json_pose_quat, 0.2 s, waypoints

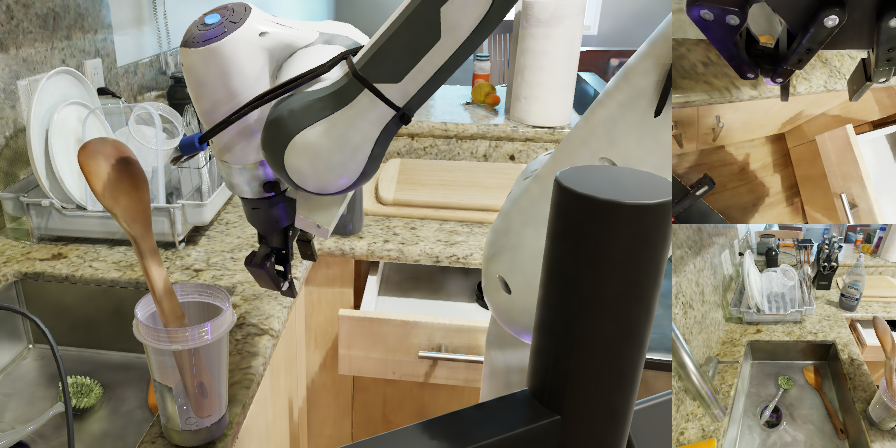R 315 106 277, 26 -32 -91, 56 -71 41, 58. Camera -348 383 644, 83 -41 -39, -44 -90 0
{"arm": {"position": [0.315, 0.106, 0.277], "rotation": [0.199, 0.923, 0.321, 0.071], "gripper": 0.058}}

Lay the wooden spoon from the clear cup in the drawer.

{"arm": {"position": [0.293, 0.156, 0.332], "rotation": [0.106, 0.939, 0.297, 0.138]}}
